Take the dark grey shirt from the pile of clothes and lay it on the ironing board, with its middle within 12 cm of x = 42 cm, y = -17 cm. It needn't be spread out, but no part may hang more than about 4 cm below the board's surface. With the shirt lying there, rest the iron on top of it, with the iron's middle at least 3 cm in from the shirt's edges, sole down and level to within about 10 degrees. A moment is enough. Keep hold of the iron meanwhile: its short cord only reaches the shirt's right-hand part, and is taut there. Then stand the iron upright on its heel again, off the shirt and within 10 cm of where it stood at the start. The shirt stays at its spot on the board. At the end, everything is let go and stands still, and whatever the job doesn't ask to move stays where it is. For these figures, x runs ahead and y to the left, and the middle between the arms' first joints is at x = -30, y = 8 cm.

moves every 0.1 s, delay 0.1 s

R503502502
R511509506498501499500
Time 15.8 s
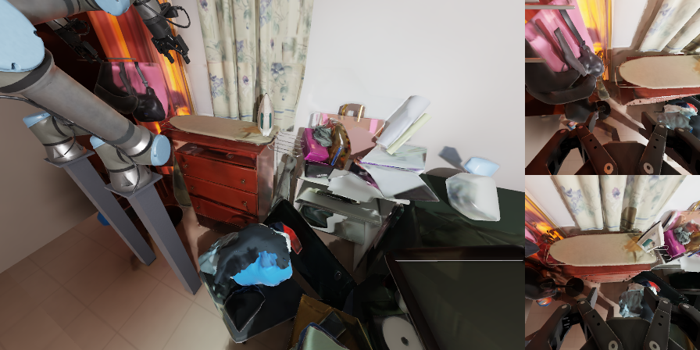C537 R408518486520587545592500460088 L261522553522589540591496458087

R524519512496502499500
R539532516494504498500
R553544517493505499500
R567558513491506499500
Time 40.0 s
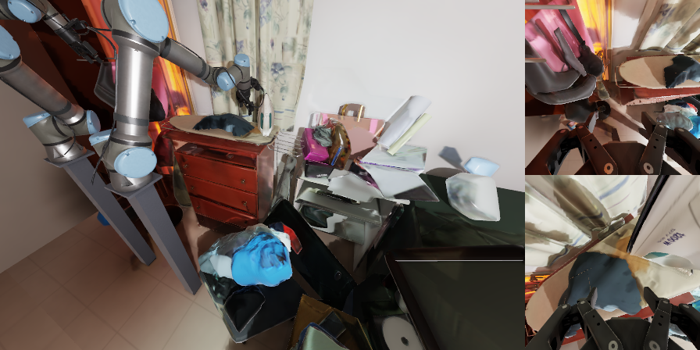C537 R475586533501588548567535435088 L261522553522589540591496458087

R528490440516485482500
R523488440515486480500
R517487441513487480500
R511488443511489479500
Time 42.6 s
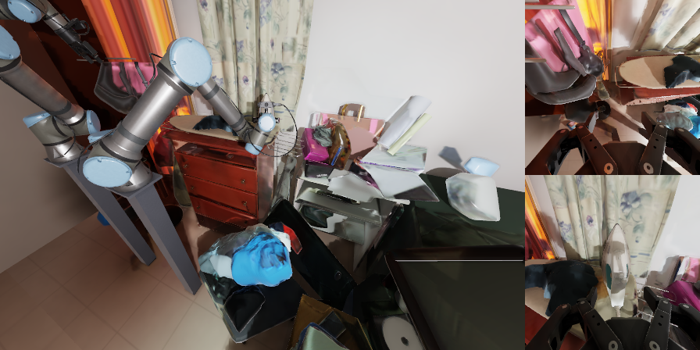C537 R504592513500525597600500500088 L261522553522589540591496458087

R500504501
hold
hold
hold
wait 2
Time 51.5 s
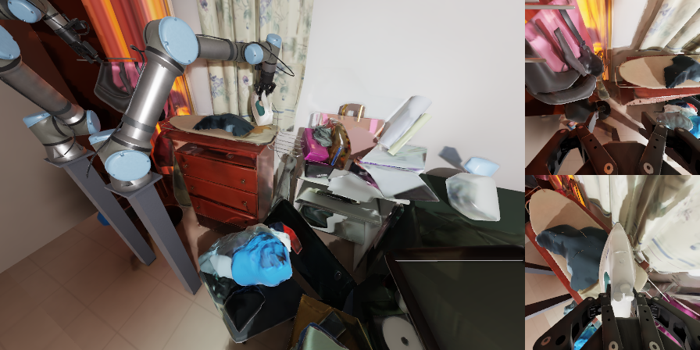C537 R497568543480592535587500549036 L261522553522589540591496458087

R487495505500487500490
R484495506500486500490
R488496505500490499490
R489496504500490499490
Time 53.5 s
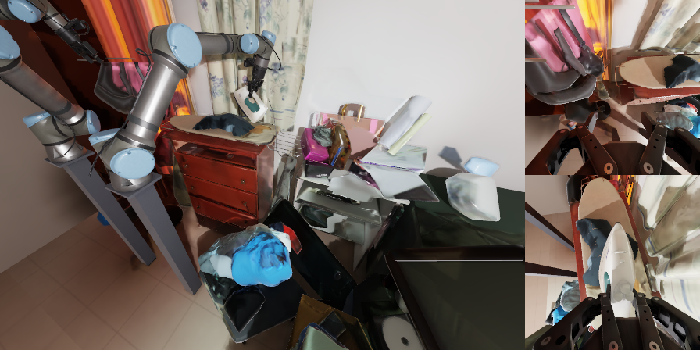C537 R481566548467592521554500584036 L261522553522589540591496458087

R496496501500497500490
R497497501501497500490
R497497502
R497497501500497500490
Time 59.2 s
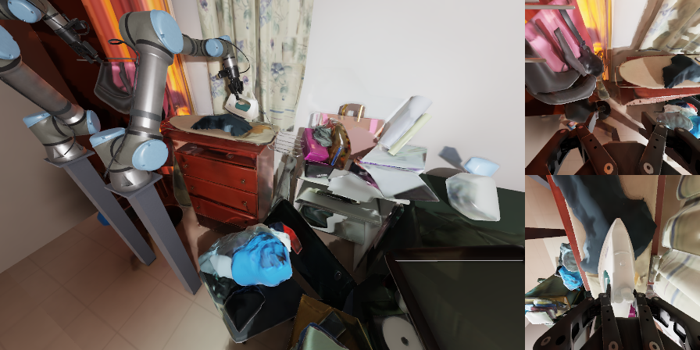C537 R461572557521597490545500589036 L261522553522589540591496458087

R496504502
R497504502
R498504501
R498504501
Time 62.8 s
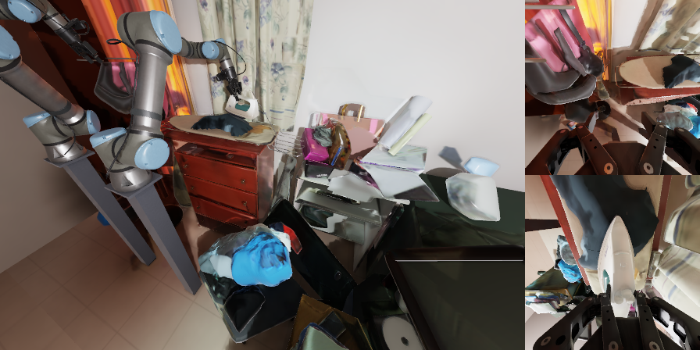C537 R461573557527596487545499589036 L261522553522589540591496458087

R511497494504500509490
R511498494505500511490
R512499494506500513490
R512498494506500513490
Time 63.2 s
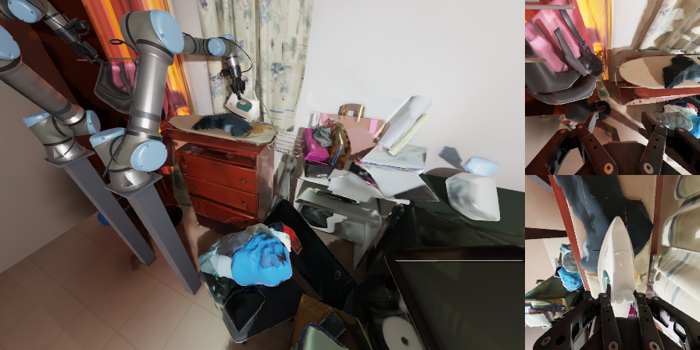C537 R465571555512599494545500589036 L261522553522589540591496458087

R512500494506500512490
R513500493506500513490
R513501494506500513490
R512499494504500510490
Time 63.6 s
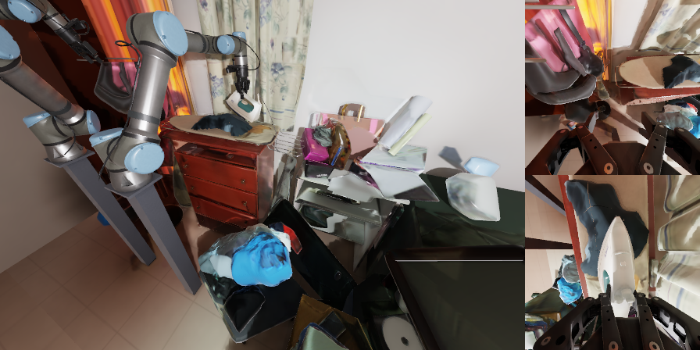C537 R469570552496600502545500589036 L261522553522589540591496458087

R512497494503500507490
R514495493503500506490
R514495494503500506490
R514495494503500506490
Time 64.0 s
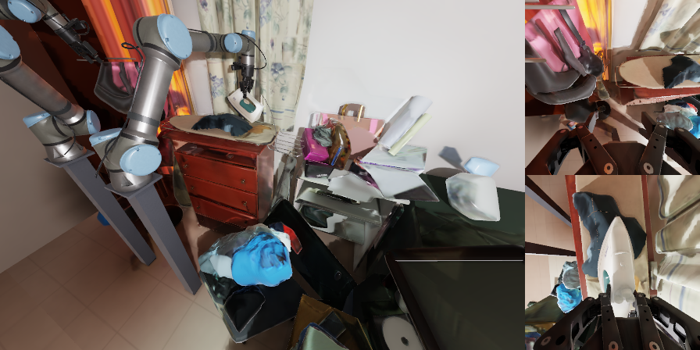C537 R474568550487599507545500589036 L261522553522589540591496458087

R510497496502500504490
R512499495501504503490
R513501495500508502490
R517501494500511502490
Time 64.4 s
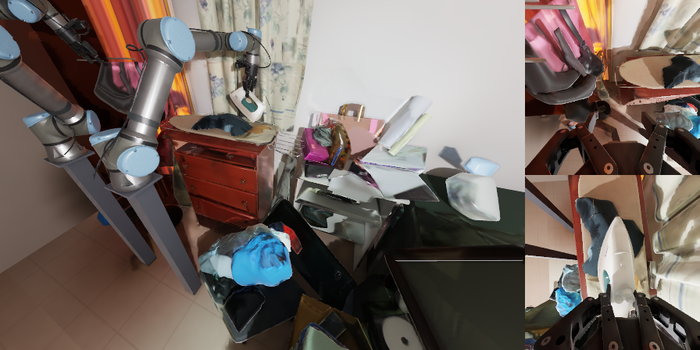C537 R478566549483598509548500587036 L261522553522589540591496458087

R514501495501510501490
R515502495501511501490
R515504495500513500490
R516503495500515500490
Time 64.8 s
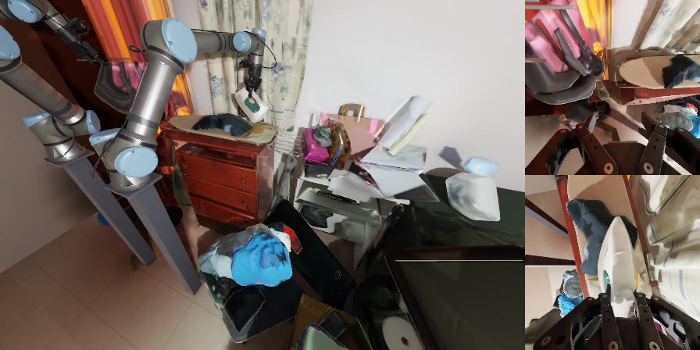C537 R483566547483598513560500580036 L261522553522589540591496458087

R516505496500515500490
R517505495500515500490
R516505495500514500490
R516506494500514500490
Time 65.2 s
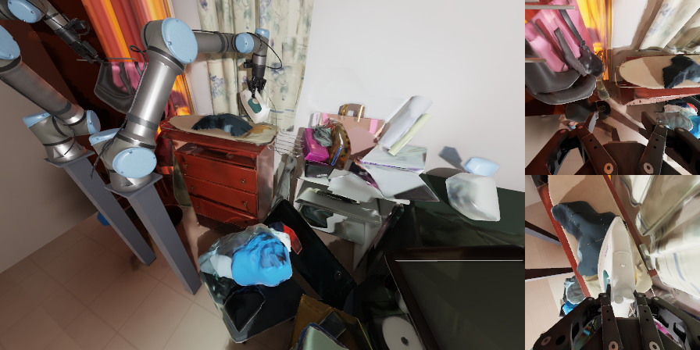C537 R488567545486598516574499567036 L261522553522589540591496458087

R516506494500515501490
R517506495500515501490
R517506496500515501490
R517505496500515500490
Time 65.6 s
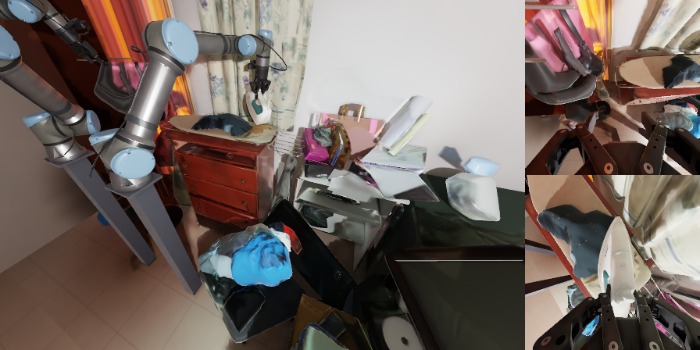C537 R494568543488598519585500552036 L261522553522589540591496458087

R516505496500515500490
R515507499501516500490
R514510503501518501490
R510510504501514501490
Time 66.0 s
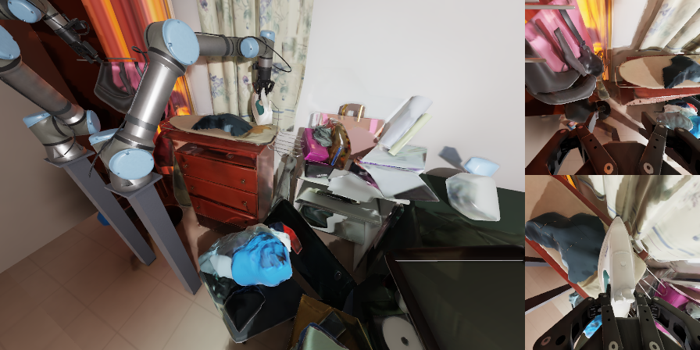C537 R499569543493597522594500534036 L261522553522589540591496458087

R508511506501513501490
R508510508502513500490
R508512508502515500490
R507512508502513500490
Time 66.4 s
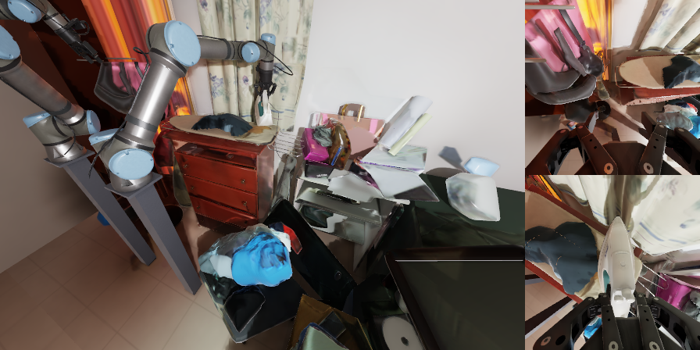C537 R502572546496597526599500517036 L261522553522589540591496458087

R506511507502511500490
R506510507502511500490
R505510506502510501490
R504508504501507501490
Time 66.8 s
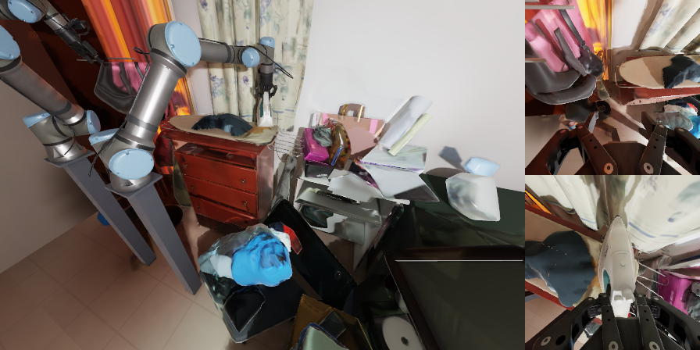C537 R504575548500596529600499503036 L261522553522589540591496458087

R503508503501504500490
R503508501500503500490
R503509502500503500490
R502508502501503500490
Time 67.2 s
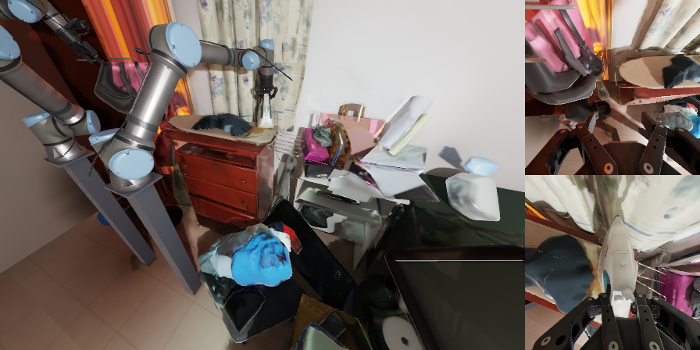C537 R504577549500596529600500498036 L261522553522589540591496458087

R502508502
R501508501500502500490
R502504502500502500490
R503505502500503500490
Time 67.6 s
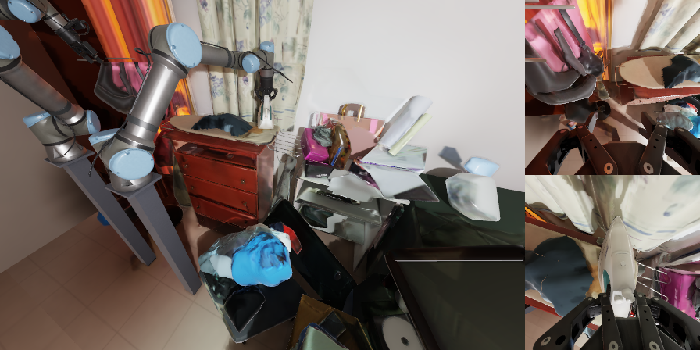C537 R505579550501595530600500496036 L261522553522589540591496458087

R503505501
R502506501
R501507500500501500490
R501507501
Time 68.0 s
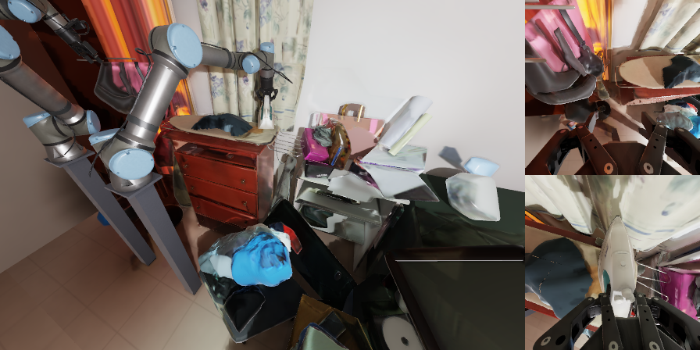C537 R505580550502595531600500494036 L261522553522589540591496458087

R501506500501502500490
R502504501
R502505501
R503502501500502500490
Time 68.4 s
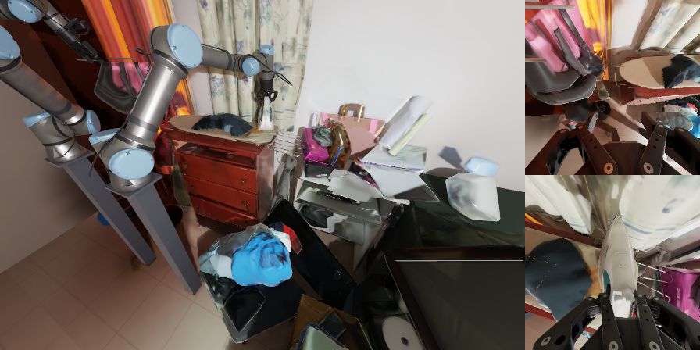C537 R505581551502595531600500493036 L261522553522589540591496458087

R502504501
R502505500
R502505501500501500490
R502506500
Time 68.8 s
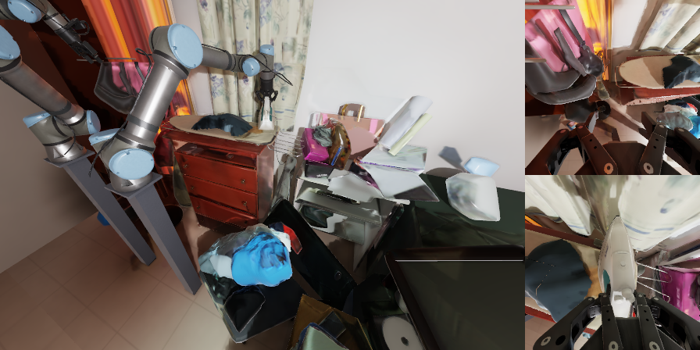C537 R506582551503595532600500491036 L261522553522589540591496458087

R501505500
R501504500
R501503500
R501503500
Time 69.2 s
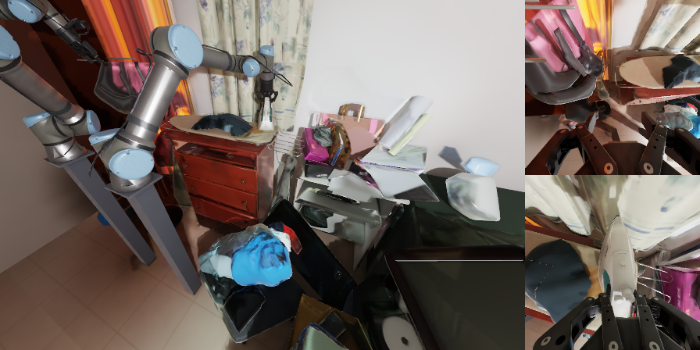C537 R506582551503595532600500491036 L261522553522589540591496458087

R501502500
hold
hold
hold
hold
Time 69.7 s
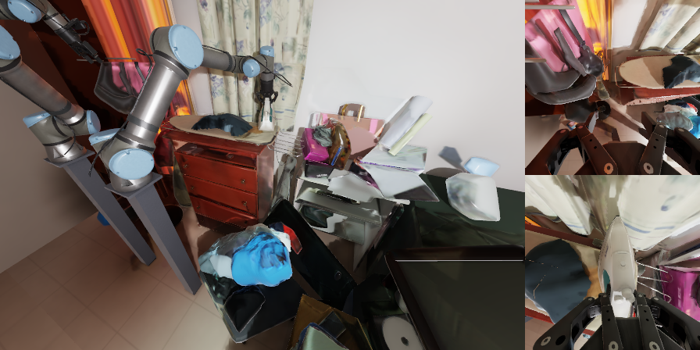C537 R506583551503595531600500490036 L261522553522589540591496458087

hold
R500501500501501500490
R500502500
R500503499
R501500499501500500490
R500501499
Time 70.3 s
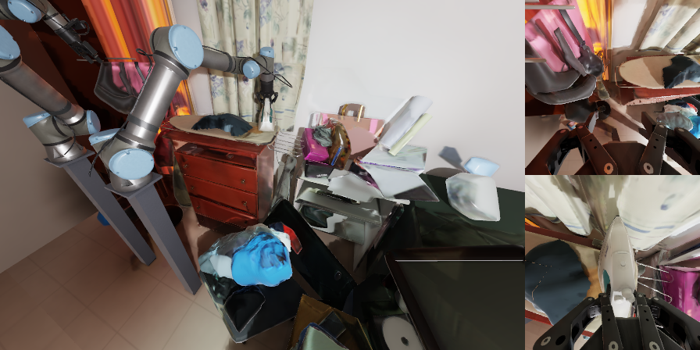C537 R506584551503595532599500489036 L261522553522589540591496458087

R500501499
R500502499501500499490
R500502498
R500502498501500500490
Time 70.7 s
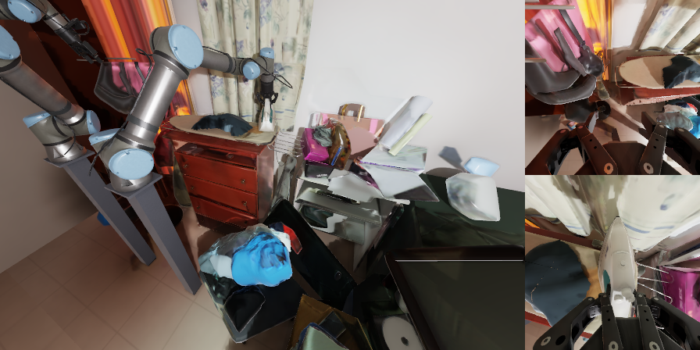C537 R506584551504594534599500489036 L261522553522589540591496458087

R500502498
R500502498
R499502499
R499502499
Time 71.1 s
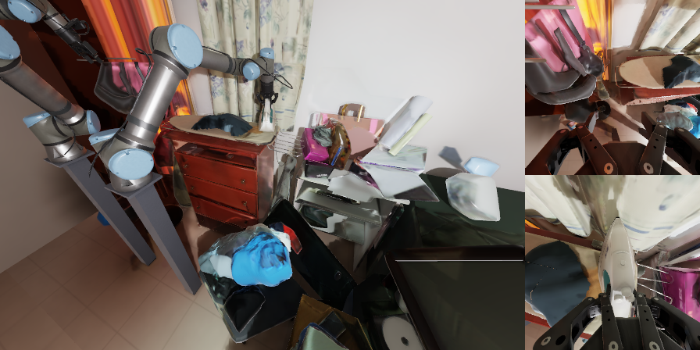C537 R506584551504594534599500490036 L261522553522589540591496458087

R499502499
R500502499
R500502499
R499502499
R500502499
R500502499
R500502499
R500502499
R500502499
R499502495503500500490
R498501491507500499490
R498500487509500499490
R499500486509500499490
R499501486509500499490
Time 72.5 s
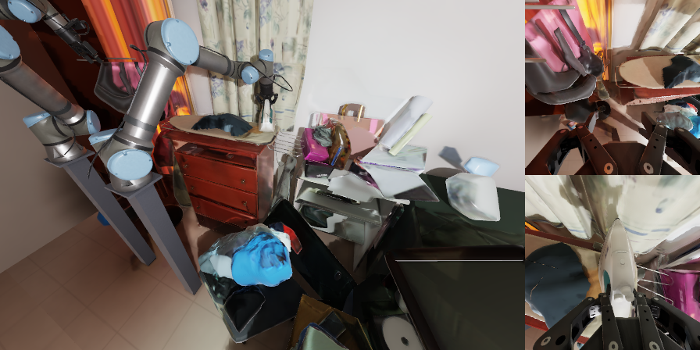C537 R506583548505590544599500490036 L261522553522589540591496458087

R499501486509500499490
R499501486509500499490
R499501486508500500490
R499502486509500499490
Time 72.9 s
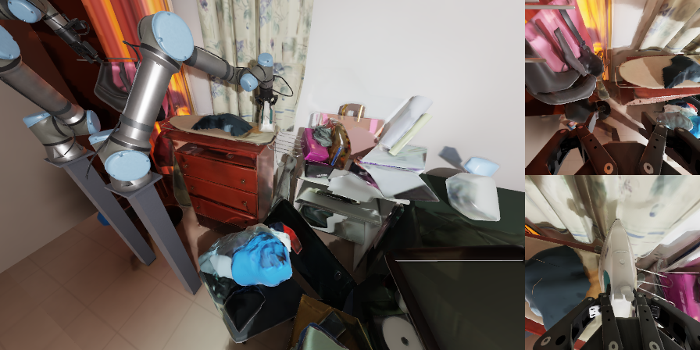C537 R505583543506584555599500490036 L261522553522589540591496458087

R499502487509500499490
R498503485510500499490
R498503484510500499490
R498503483511500499490
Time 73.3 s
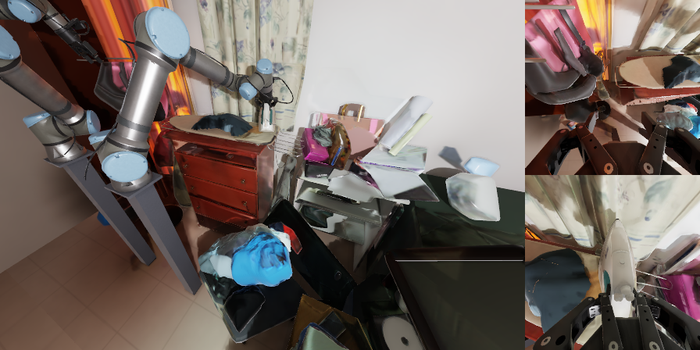C537 R505583538507576565600500490036 L261522553522589540591496458087

R498504484511500499490
R498504484511500499490
R498504485511500499490
R498504486510500499490
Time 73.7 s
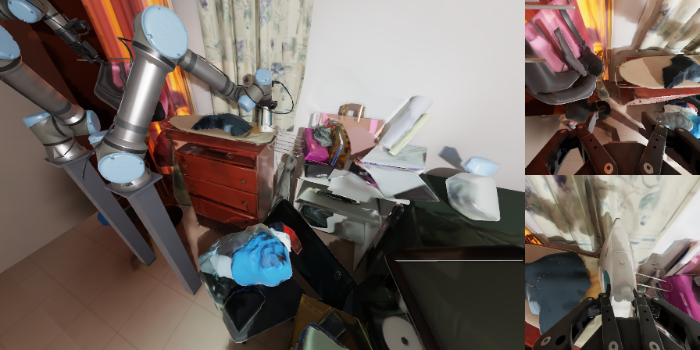C537 R504584532508566575600499490036 L261522553522589540591496458087

R499505486510500500490
R499506486511500499490
R499506486511500499490
R498506487511500499490
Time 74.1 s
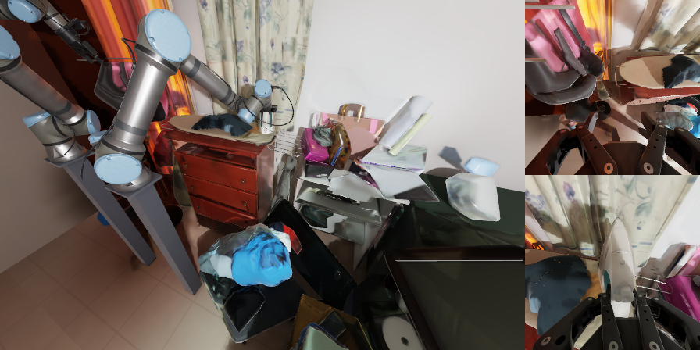C537 R504586527509554583600500490036 L261522553522589540591496458087

R499504492506500500490
R499504493506500500490
R499504493506500499490
R498505491508500499490
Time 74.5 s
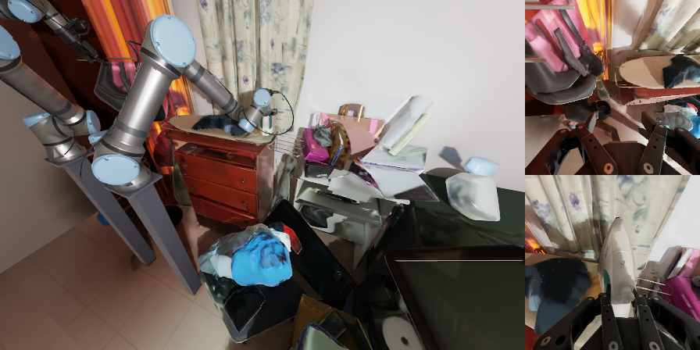C537 R504587524509547588599500490036 L261522553522589540591496458087

R498504492507500499490
R499504492506500500490
R499504493506500500490
R499503495505500500490
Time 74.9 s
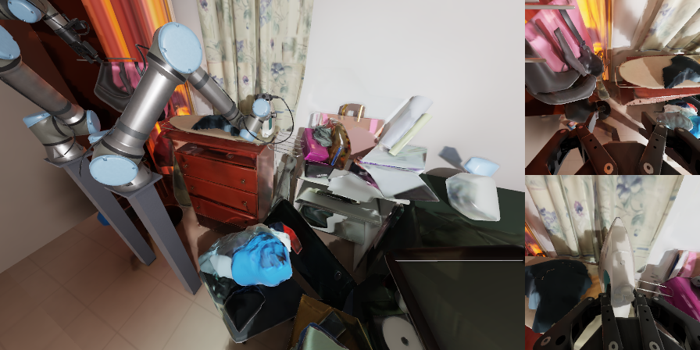C537 R503589521509539591599500490036 L261522553522589540591496458087

R499502496504500499490
R499502496504500499490
R500503496504500499490
R500503496504500500490
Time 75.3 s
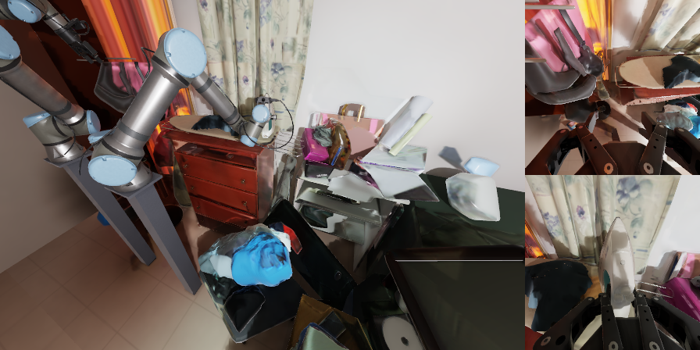C537 R503590519510534593599500490036 L261522553522589540591496458087

R500502497503500500490
R500501497503500500490
R500501498
R500501498503500499490
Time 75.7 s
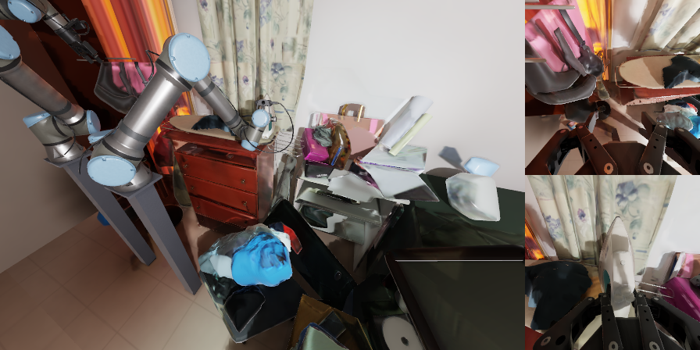C537 R503591518510531594599501490036 L261522553522589540591496458087

R500500498
R500500498503500499490
R500500498
R500500498503500500490
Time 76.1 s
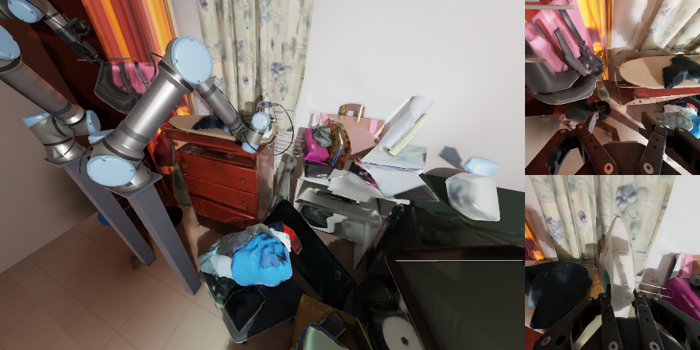C537 R503592517510529595599500490036 L261522553522589540591496458087

R500500498
R500500498503500500490
R500500499
R500500499502500499490
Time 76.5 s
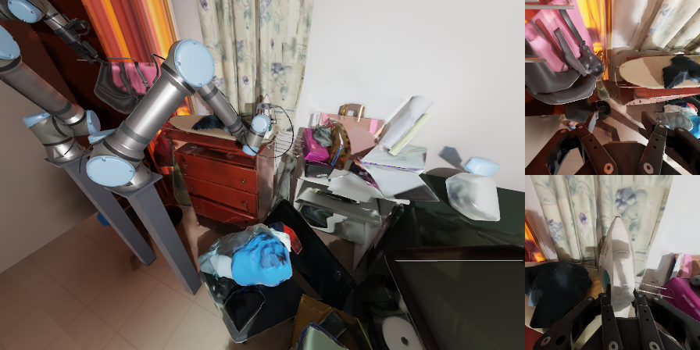C537 R503592516510526596599501489036 L261522553522589540591496458087

R500500499502499499490
R500500498
hold
hold
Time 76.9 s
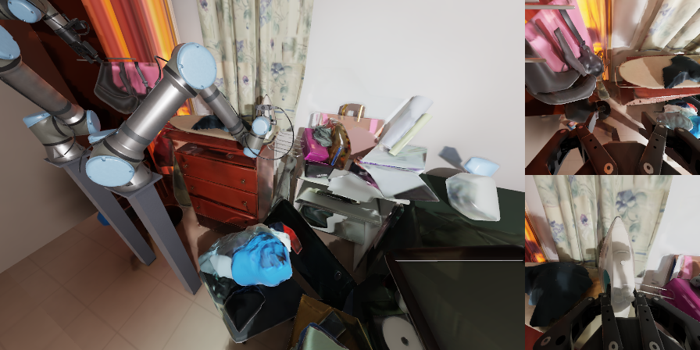C537 R503593516509525596600500490036 L261522553522589540591496458087

hold
hold
R500499500501500500540
R500499500501500500540
R500499500501500500540
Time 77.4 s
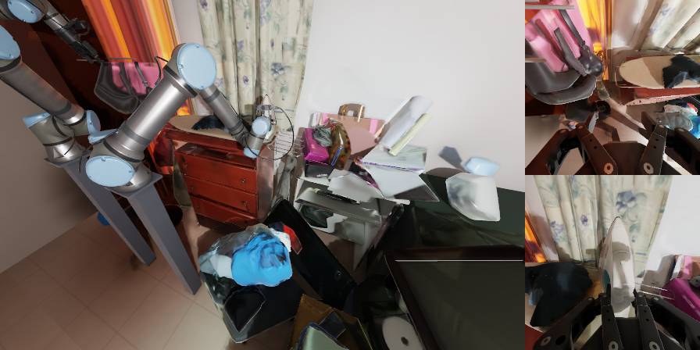C537 R503592516509524597600500490044 L261522553522589540591496458087

R500501500500500500540
R500501500500500500531
R500501500500500500518
R500501500500500500505
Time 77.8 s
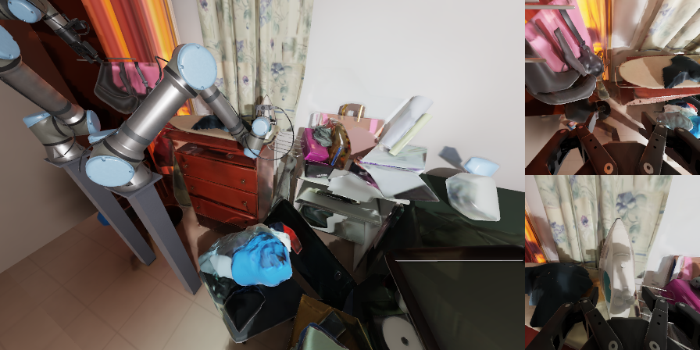C537 R503592516509524597600500490087 L261522553522589540591496458087

hold
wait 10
R500496488498501500500
R498489460495501500500
R494481436493500501500
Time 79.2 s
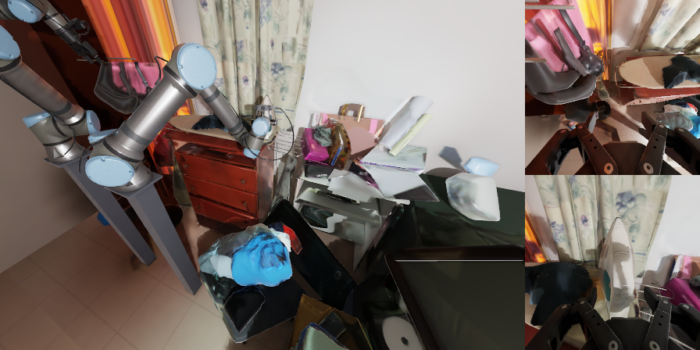C537 R503592511510526596599500489088 L261522553522589540591496458087

R491481440494499501500
R493489469
R497497492
hold
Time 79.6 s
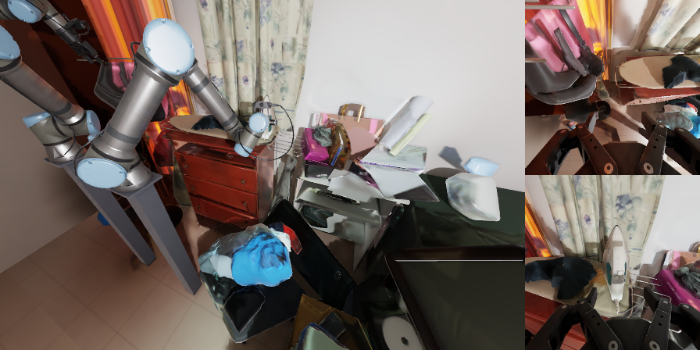C537 R501587496509531595600500490088 L261522553522589540591496458087

hold
hold
hold
hold
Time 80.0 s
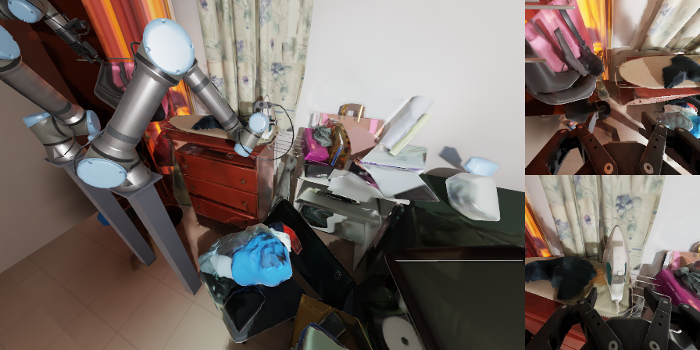C537 R501587496509531595600500490088 L261522553522589540591496458087

hold
hold
hold
hold
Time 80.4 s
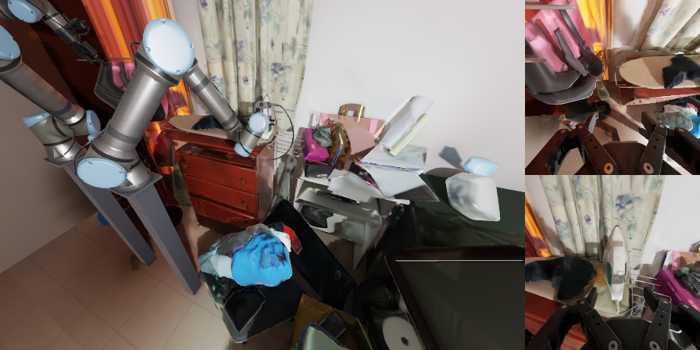C537 R501587496509531595600500490088 L261522553522589540591496458087

hold
hold
hold
hold
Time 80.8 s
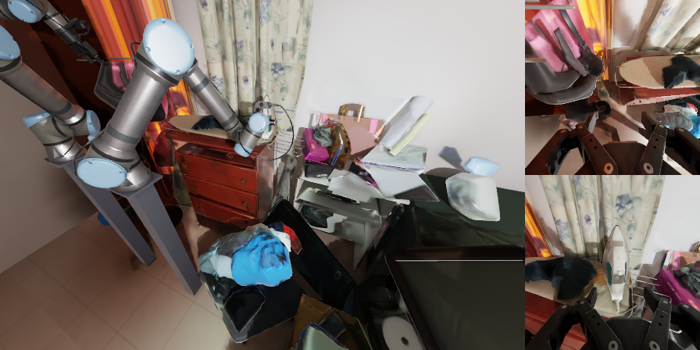C537 R501587496509531595600500490088 L261522553522589540591496458087

done
